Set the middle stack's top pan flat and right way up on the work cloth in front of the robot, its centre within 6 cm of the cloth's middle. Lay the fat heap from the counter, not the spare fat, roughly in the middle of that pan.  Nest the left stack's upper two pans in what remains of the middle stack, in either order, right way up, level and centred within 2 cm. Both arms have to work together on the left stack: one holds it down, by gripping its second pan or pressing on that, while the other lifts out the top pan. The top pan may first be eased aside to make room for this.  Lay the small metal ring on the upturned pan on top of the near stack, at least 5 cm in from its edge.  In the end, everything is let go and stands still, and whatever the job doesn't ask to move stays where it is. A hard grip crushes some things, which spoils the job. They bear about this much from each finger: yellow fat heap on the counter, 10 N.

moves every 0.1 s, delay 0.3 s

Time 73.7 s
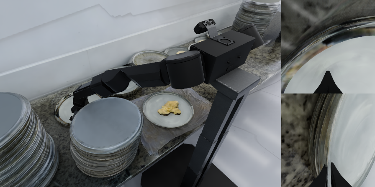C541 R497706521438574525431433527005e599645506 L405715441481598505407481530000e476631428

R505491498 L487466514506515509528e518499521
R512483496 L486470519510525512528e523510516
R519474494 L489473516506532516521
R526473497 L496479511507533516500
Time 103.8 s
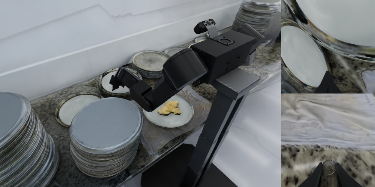C541 R608717529440573468452499588021e669628505 L451695489451587502587549493000e510662420

L499500497
L499500497
L498500498
L499501498
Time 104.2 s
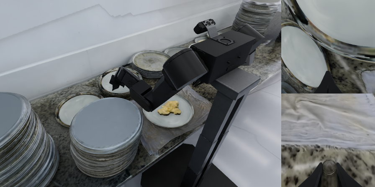C541 R608717529440573468452499588021e669628505 L451695490451587503587549493000e510662420

hold
hold
hold
L497502495503494501500
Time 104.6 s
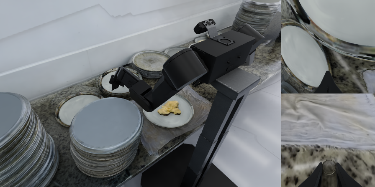C541 R608717529440573468452499588021e669628505 L450695489451587503587549494000e510662420

L493504490505487502500
L491508482508480502500
L489511478509475502500
L490512478510473501500
L492511482511474501500
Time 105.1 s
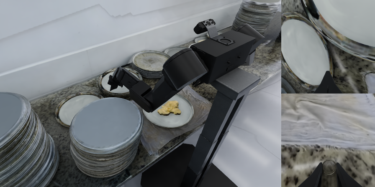C541 R608717529440573468452499588021e669628505 L446694487448586502585551510000e511662419

L492513481510474501500e508503500
L492516480510474501500e505501500
L492519480509475500500
L492519478509474499500
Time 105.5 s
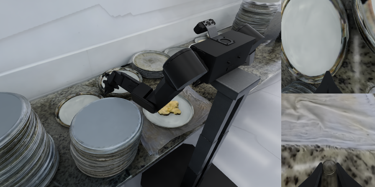C541 R608717529440573468452499588021e669628505 L438694477444583495569550552000e515664419

L492516484510475500500
L491511491512475500500
L491511496512478500500e488491511
L492514496510481500500e486491508
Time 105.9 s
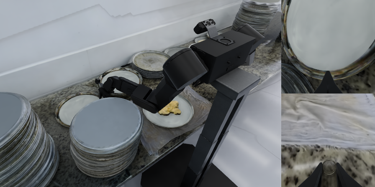C541 R608717529440573468452499588021e669628505 L432699465445582484538542582000e516664419

L497528498502492500500
L498535501
L503534504499501497500
L505528505498501496500
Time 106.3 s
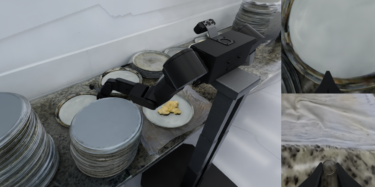C541 R608717529440573468452499588021e669628505 L428704461447583481509528596000e514662423

L503514506
L502506506
L504506503
L504506503
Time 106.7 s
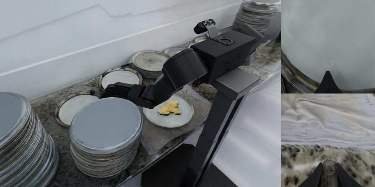C541 R608717529440573468452499588021e669628505 L427714460448583480508528596000e511661423

L504506503
L505506502
L505505502
L504504501
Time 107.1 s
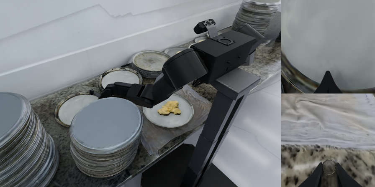C541 R608717529440573468452499588021e669628505 L427714461448583480508528596000e510660424

L504504502
L503504501
L504504501
L504505501
L503504501
L503504500
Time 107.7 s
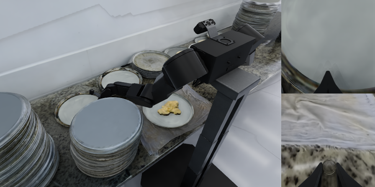C541 R608717529440573468452499588021e669628505 L427714461448583480508528595000e509660424

L503503500
L503503500
L502503499
L502504499
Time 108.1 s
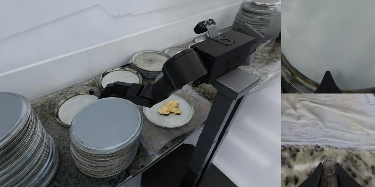C541 R608717529440573468452499588021e669628505 L427714461448583480509528595000e509659424

L502504499
L503504500
L503504504
L503503507
L504503510
L503502510
L504501510
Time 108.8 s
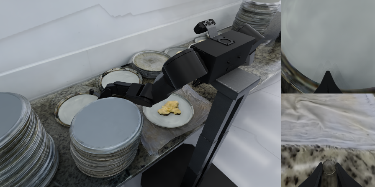C541 R608717529440573468452499588021e669628505 L426714462448583480508529595000e509659425

L504501510
L503501508
L504501509
L504502509
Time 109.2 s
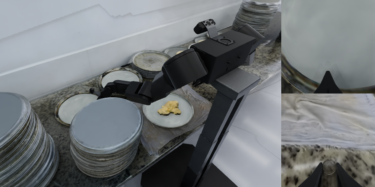C541 R608717529440573468452499588021e669628505 L426714464448583479508529595000e507657427

L503501509e493496501
L504503506e495498499
L502500502498503501500
hold
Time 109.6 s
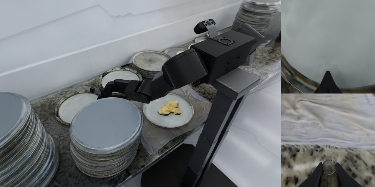C541 R608717529440573468452499588021e669628505 L427714467449583480507528596000e506656428

hold
hold
hold
L500500500500500500500
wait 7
R497487499 L500488500
R494474497 L500476500
R486462494500498502490 L498465499500500504500
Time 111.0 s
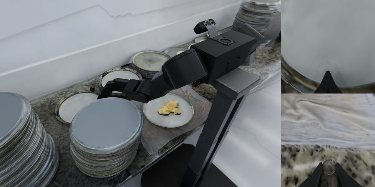C541 R608717529440573468452499588021e670628505 L427714468449584480508527596000e504655428

R477454494500497504490 L496456501501500506500
R459458481496491506490 L500461500499508513500
R449465468493485507490 L505471497497515520500
R436467465491484509490 L520487491495517519500e531530459
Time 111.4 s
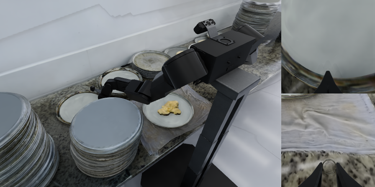C541 R607709526442574466453503588021e673626504 L430710468456587479510528596000e508657426

R428464466491484510490 L524491490494518518500e526527454
R432466466492485508490e459509521 L518483495495520520500
R436467466492486507490e456502524 L513477494496518521500
R443469467494485503490 L510477494497515518500
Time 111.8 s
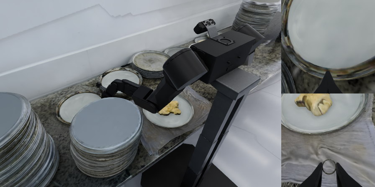C541 R591698512446565447438512578021e668628506 L436706466437577486524536590000e517665417

R441468465493486503490 L511482495498512514500e502508465
R442471465493487502490 L503482498499507510500e493503476
R443471466493488500490e437481527 L497482502501504507500
R445474468496490498490e434475525 L497483505503501504500
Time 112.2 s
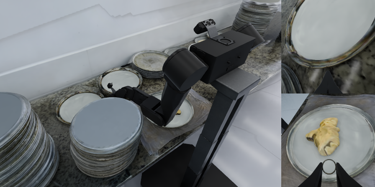C541 R567687495454553429424519563021e651631513 L444705464422563498537548580000e525672403

R447473468497490497490 L499485505503500504500
R448472464497492497490 L499485505503501504500
R447474463499494496490 L500486506503501503500e490499495
R449473462501496497490 L500489504502501502500e488498494
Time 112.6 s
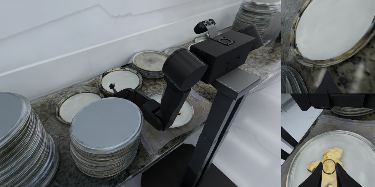C541 R546676478467543416416527547021e627627521 L444704462419559500537552577000e523672398

R449472460503498497490 L497493501499501503500
R452471456504500499490 L498497498
R454469450505501501490
R456468447505504504490
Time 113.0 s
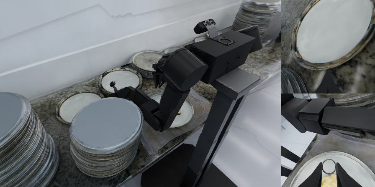C541 R524668462473542414418536544021e603622522 L444701465418557503537551578000e521672397

R457469445507505506490 Le491499495
R458470444508505509490 Le490498495
R457469442509506512490
R458471440508506514490
